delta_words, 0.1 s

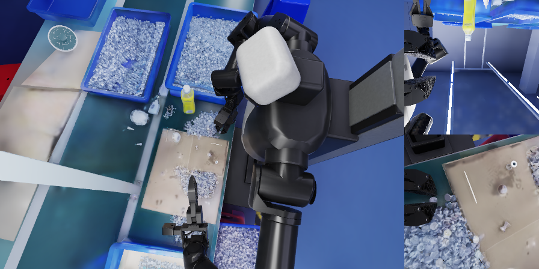R 95 1038 349, -19 94 -30, -84 1 54, 10. L -40 809 78, -8 -32 94, -6 -94 -32, 28. Camera 1047, 0 95 30, 100 0 0

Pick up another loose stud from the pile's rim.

R left 3 down 6 away 5 tipaway 1 open 1 L right 0 tipaway 0 open 1
